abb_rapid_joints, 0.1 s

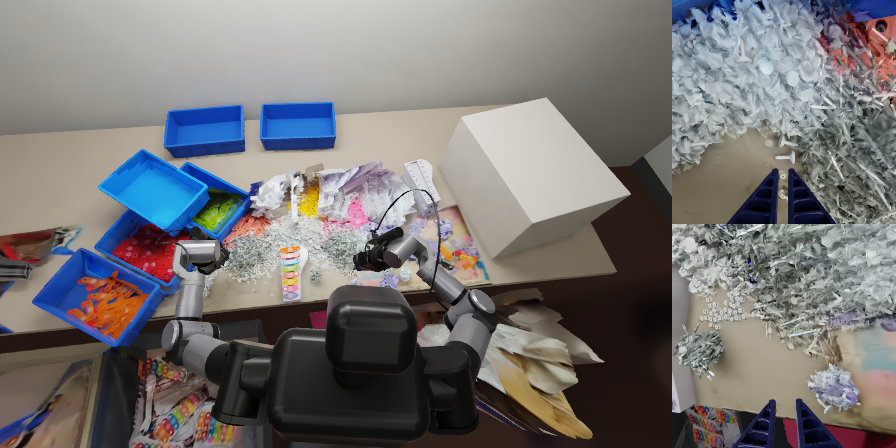R joints -50 -40 42 -93 -69 71 -42, 403 -46 106, 16 45 -88, 2 -89 -45, 15. L joints -22 49 4 -76 45 82 48, 405 482 64, 24 9 -97, 72 -69 11, 9. Camera -49 38 1284, 48 0 -88, 4 -100 2
T_ROB_R: MoveAbsJ [-50.1,-40.5,41.8,-93.3,-68.9,71.2,-42.0], vmax, fine, tool0;
T_ROB_R: g_MoveTo 15.0;
T_ROB_L: MoveAbsJ [-22.1,49.4,3.9,-75.6,44.5,82.0,48.1], vmax, fine, tool0;
T_ROB_L: g_MoveTo 8.7;

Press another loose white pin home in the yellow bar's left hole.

T_ROB_R: MoveAbsJ [-51.6,-40.5,40.0,-88.0,-70.0,75.7,-38.4], vmax, fine, tool0;
T_ROB_R: g_MoveTo 16.1;
T_ROB_L: MoveAbsJ [-22.5,49.7,2.4,-75.1,44.4,81.5,51.4], vmax, fine, tool0;
T_ROB_L: g_MoveTo 8.0;
